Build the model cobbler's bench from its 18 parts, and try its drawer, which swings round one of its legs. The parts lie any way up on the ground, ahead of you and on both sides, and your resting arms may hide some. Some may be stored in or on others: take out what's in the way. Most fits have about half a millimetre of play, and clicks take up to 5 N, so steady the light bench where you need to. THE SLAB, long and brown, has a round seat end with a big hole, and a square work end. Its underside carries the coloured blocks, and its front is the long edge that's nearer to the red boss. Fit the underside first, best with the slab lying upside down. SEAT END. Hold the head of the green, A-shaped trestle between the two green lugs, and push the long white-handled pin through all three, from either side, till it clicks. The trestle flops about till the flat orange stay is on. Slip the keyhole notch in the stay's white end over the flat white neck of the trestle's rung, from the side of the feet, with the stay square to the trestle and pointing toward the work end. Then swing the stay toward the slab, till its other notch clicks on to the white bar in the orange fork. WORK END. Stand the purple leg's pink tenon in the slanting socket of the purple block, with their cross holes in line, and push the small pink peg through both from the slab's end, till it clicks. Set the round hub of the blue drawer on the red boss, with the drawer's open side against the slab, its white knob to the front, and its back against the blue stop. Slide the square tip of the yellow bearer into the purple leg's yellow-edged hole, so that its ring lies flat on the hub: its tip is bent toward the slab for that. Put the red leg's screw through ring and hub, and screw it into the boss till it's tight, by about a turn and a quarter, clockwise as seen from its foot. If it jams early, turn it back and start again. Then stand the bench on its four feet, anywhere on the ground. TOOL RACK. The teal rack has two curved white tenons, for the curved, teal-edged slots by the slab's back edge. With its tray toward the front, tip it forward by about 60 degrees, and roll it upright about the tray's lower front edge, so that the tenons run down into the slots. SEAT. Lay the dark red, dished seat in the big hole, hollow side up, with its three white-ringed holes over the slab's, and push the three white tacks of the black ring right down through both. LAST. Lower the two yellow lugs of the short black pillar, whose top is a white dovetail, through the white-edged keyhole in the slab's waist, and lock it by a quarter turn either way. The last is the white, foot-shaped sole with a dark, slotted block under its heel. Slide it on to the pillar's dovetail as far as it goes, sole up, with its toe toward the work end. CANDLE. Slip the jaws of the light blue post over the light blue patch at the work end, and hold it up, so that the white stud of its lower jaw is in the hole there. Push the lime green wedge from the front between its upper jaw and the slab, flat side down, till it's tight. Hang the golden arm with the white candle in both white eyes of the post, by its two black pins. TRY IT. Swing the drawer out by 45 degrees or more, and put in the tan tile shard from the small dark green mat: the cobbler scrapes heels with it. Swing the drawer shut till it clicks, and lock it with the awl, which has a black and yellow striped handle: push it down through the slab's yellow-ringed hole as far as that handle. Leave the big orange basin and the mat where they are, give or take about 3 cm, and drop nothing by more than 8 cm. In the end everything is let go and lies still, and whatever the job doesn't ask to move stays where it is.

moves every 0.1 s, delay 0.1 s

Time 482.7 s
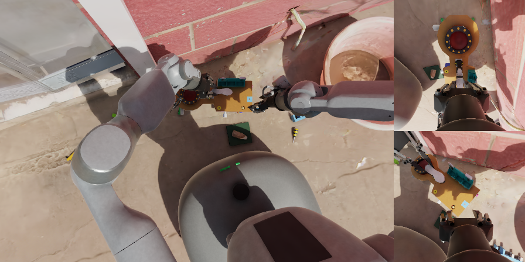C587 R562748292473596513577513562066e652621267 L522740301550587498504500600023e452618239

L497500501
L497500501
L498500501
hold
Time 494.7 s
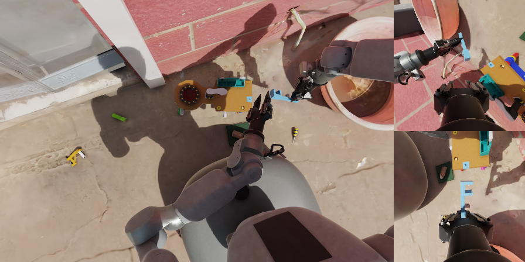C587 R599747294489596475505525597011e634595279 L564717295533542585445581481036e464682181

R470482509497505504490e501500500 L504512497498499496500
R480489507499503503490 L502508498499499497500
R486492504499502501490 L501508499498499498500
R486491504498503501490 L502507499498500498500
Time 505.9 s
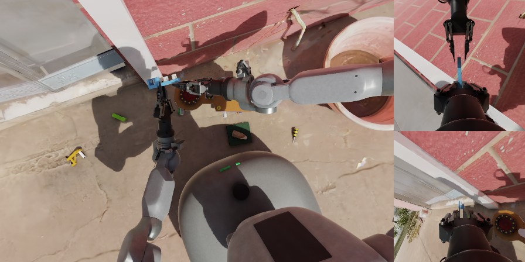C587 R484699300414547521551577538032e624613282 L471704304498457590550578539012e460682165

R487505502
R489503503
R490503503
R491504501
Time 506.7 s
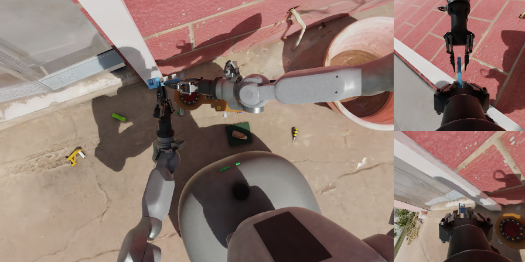C587 R477703302414546521551577538032e618617283 L471704304498457590550578539012e460682165

R494502501
R496500500500500500468
R498500500500500500468
R498499500500500500478
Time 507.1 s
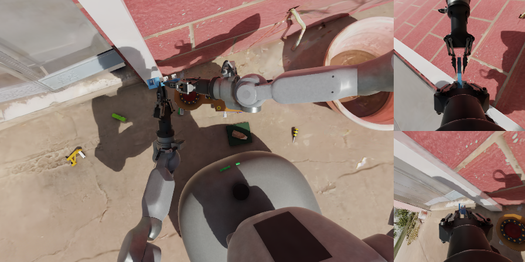C587 R475703302414546521551577538018e616618283 L471704304498457590550578539012e460682165

R499499500500500500488
R499499500500500500488
R499499500500500500488
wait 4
L501500500500500500514
L501500500499500500512
L501500500499500500510
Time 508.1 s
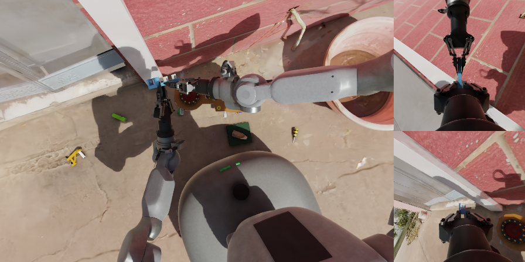C587 R475703302414547521551577538013e616618283 L471704304497457590550578538017e460682165

hold
hold
hold
hold
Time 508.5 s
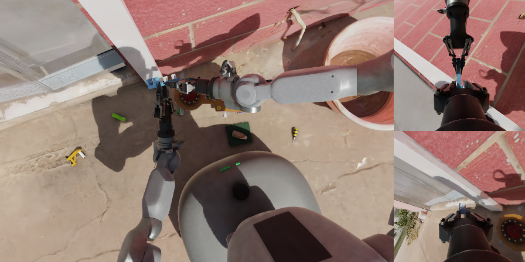C587 R475703302414546521551577538013e616618283 L471704303497457590550578538023e460682164

hold
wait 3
L500507487
L501513473
L503518468
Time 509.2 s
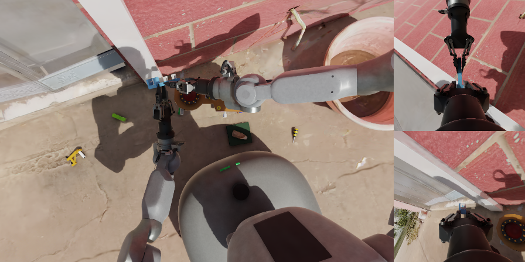C587 R475703302414546521551577538013e616618283 L470705300497457590550577539023e460681162

L504517468
L504516468
L503517469
R511497496502497498490 L490513489499498495500
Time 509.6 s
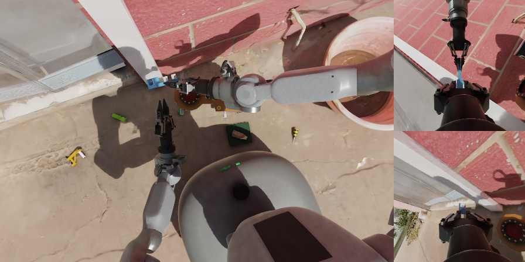C587 R475703302414546521551577538013e616617283 L471712287497457590550577539023e460681156

R523494492503494495490 L475508509497495491500
R528492492504493494490 L470502517497493490500
R529493491504493494490 L469499517498493489500
R530494489504493494490e526485494 L470501517498493488500
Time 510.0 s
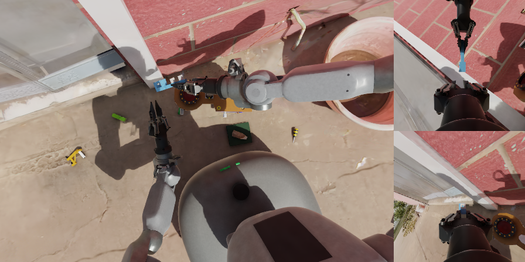C587 R484700299416552516553571547013e623611283 L459716290483463592557572539023e461681155

R528494491504494494490e525489493 L473500516498493490500
R528494492504493494490 L473501515498492489500
R530493492504492494490 L471503516497492487500
R526496494503494495490 L477501513498494490500
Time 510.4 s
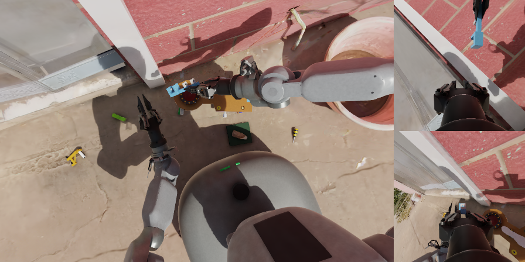C587 R494698295419558511553563556013e631605280 L448718295469471591563565542023e462682157

R528498493504493495490 L476502512498493490505
R533499491505491493490 L472507513497491486505
R525500495503495495490 L481501511499494490500
R524501496503494495490e518497491 L482501509498494491500e500501507
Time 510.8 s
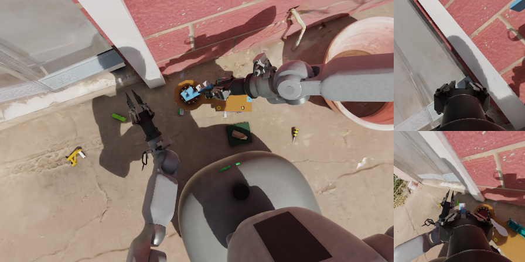C587 R506697293424564507552555566013e639599277 L437720300454482587569555548027e464683159

R531504492504491493490e521496489 L476509509496491487500e501501508
R522499499503495496490 L485502509499494491500
R522502498504495495490 L486502508499494491500
R530506495505491493490 L480512505496491486500
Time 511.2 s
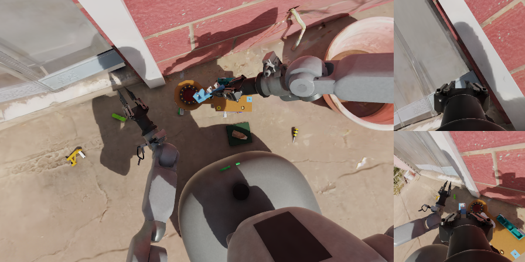C587 R516699291429571503549546574013e644596274 L429725302443495582571547552027e465684161

R522504496503494495490 L486503505498494491500
R523506498503495495490 L489502505499494491500
R530510496505491493490e513497491 L485513503497491486500
R523508499503495495490 L490505504499494491500
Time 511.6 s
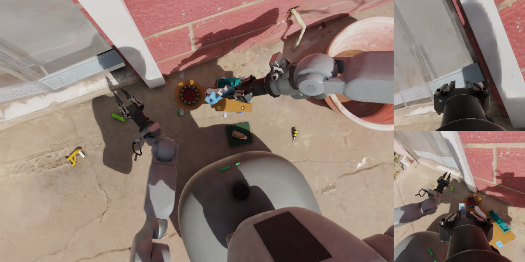C587 R525701290435576500544538581013e647594271 L423729303436507576572539557027e467685163

R522508500502495496490 L491504503499494491505
R528512498504491494490 L488514499496491487505
R523510501503495495490 L492506502498494491500
R522511502503495495490 L493506500499494491500e499500507
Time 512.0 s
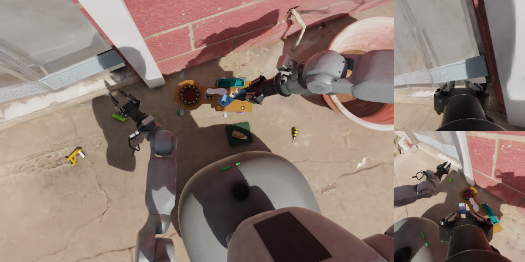C587 R536705289441581497539531587013e651592269 L418732304430521568571530564031e470686166

R528515502505492493490e498489499 L492515495497492487500e500500509
R523513503504495494490e496488501 L495507500498494491500
R522515502504494494490 L495507498498494491500
R526519502504492493490 L496515494497492488500
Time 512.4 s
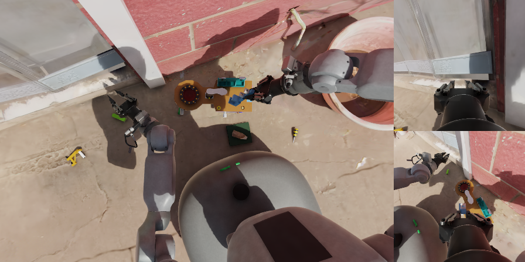C587 R545710290448585497533523592013e651590268 L415738301428534561569523569031e471686169

R521516502503495495490 L496510496498493491500
R521517504503494495490 L499510495498493491500e498499508
R524521505504492494490e491494505 L499517490497492488500e497499508
R522519505504494494490e490493505 L500511494498494491500
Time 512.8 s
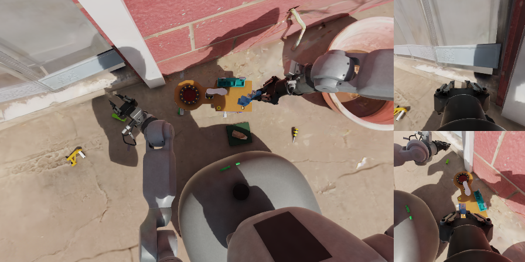C587 R553717291455589497525516596013e650589269 L414745298428548551564516575031e473687172

R522520504504494494490 L501512492498493490505
R524523505504493494490 L504518488497492488505
R520520504503494495490 L501513491497494491500e497499506
R519521504503494495490 L503514489497493490500e495498505
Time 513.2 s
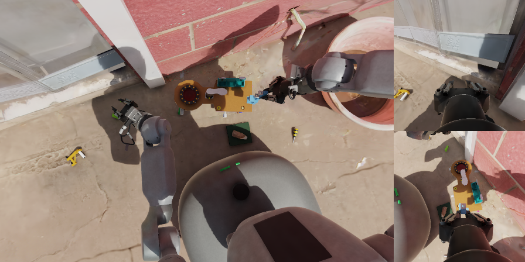C587 R563725293463593499517508598013e647588271 L415751293432561541558510581036e475687174

R521525506504493494490 L505518486497492489500
R520523505503494494490 L505516488497494491500
R517522505503495495490 L507518485497493490500
R516523506503495496490 L508519483497492489500e496499502
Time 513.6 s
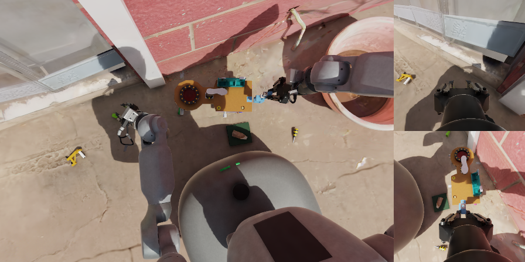C587 R570733295470595500508502600013e643590273 L417758287438572532551506586036e474687175

R516522504502496496490 L509518484497493490500e492498501
R509516503501498498490 L504513488498495493500
R502512501 L506511491498496494500
R501509500 L505509491498497495500
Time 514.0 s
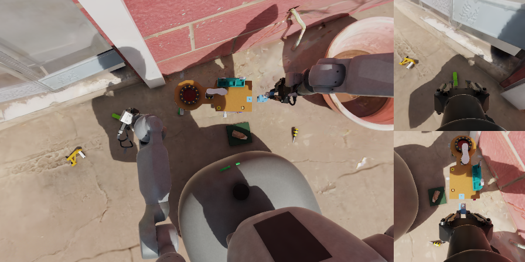C587 R575741297473596501504500600013e641592275 L420765281446581524543502590036e473686175

R500507501 L505508494499498496500e491497499
R500505502 L503506494499498497500e488497499
R500505501 L501504495499498499500
R500505501 L503504497499498498500
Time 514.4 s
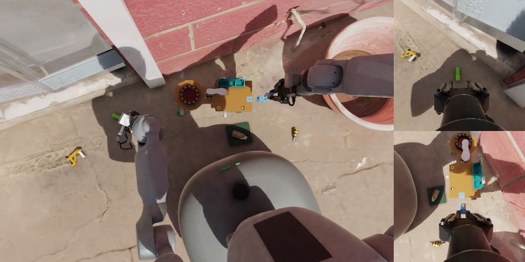C587 R575743297473596501504500600013e640594276 L421768278450584520540502592036e471686175

R499505500500499499490 L504506496499498497500
R499505501 L503505497499498497500e493498500
R499503501 L502503498e492497500
hold
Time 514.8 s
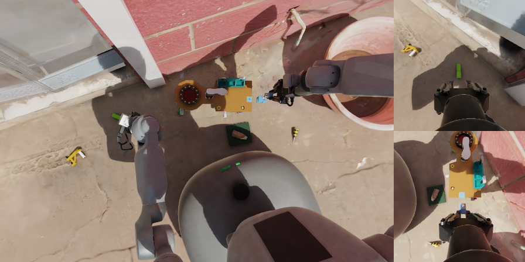C587 R575745297474597501503500600013e638595277 L422770276453586518537501593036e471686175

hold
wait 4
L493513503
L486525506500501500500
L487521501
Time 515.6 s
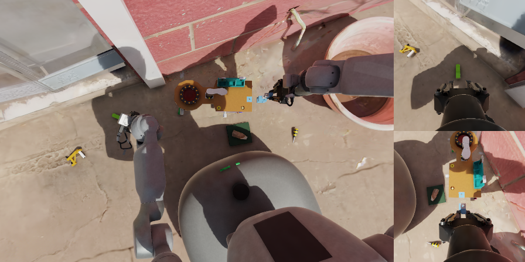C587 R575745297474597501503500600013e638596277 L421773278453586519538501593036e469685177

L488520499
L487521504
L488521502e491494514
L492519500e492494512
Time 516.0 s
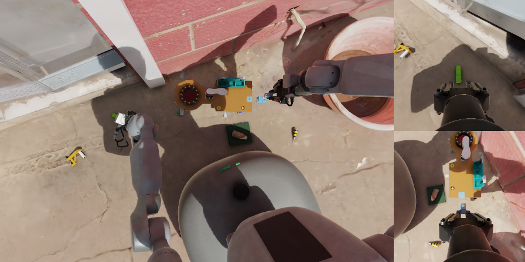C587 R575745297474597501503500600013e638596277 L416782280453586519538501592036e467683183

L493512500
L495509499
L498505500500500500464
L500502500500501500464
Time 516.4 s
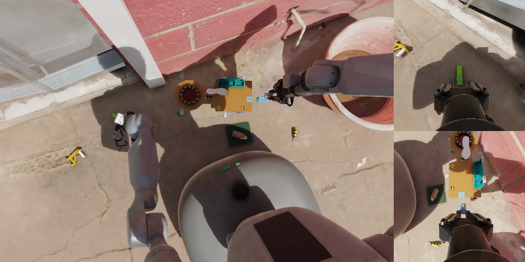C587 R575745297474597501503500600013e638596277 L413786280453586518538502592030e466682186

L501500501500501500476
L501500501500500500483
L500500501500500501483
L500500501500500501483
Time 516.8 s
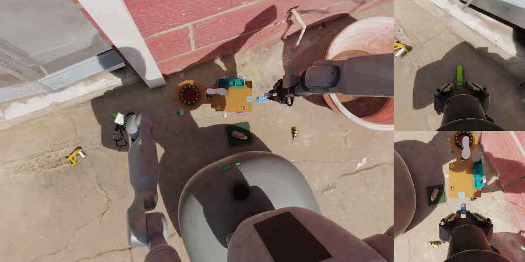C587 R575745297474597501503500600013e638596277 L413786280453586518538502592018e466682186

L501496500
L501491500
L500480501
L499472500
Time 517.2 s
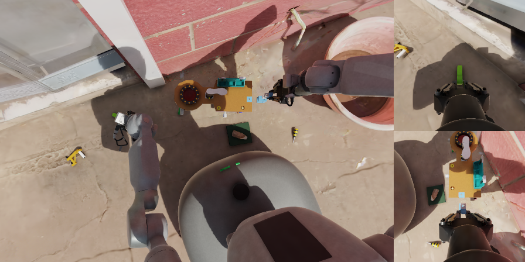C587 R575745297474597501503500600013e638596277 L414783279452586517539503592018e465682184

L498466502
L500466503e489497488
L499479502e491497493
L499492502
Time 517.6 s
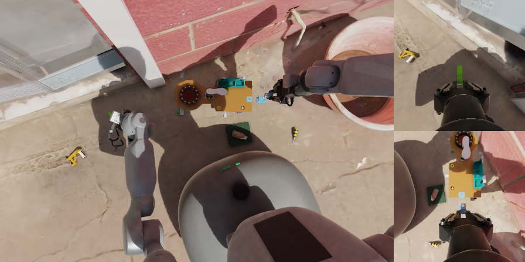C587 R575745297474597501503500600013e638596277 L413772280452586518538502593018e463682180

L501502499
L501502499
hold
hold
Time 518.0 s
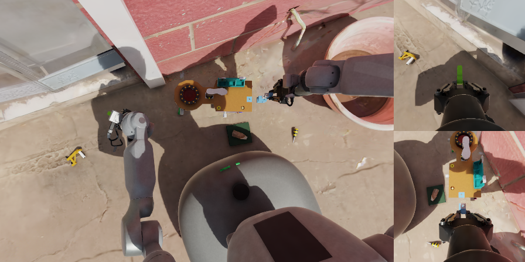C587 R575745297474597501503500600013e638596277 L413771280452586518538502592018e462682178

hold
L520489499500505499490
L540477498500510499490
L544474502501510500490
L537476504501508500490
L533479502501508500490
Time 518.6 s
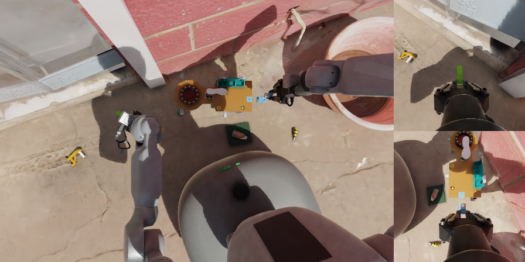C587 R575745297474597501503500600013e638596277 L426764279455586522548502588018e463683173

L521487502501505499490e494498492
L521488500500505500490e492497494
L524484500500507501490
L536482502501509499490
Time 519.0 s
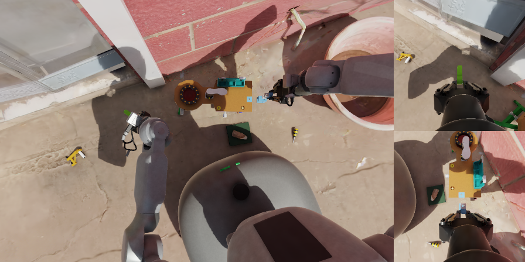C587 R575745297474597501503500600013e638596277 L438757279457586527556502583018e462683169

L522489500500505499490
L520489500500505500490
L527487499500506500490e494497496
L536485500501508500490e493497496
